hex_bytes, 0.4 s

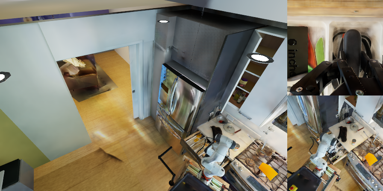R 963 2130 934, -19 97 -16, -50 5 86, 30. Camera 2027, 0 65 76, 100 0 0

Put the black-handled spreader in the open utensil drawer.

801801801800800800FFF
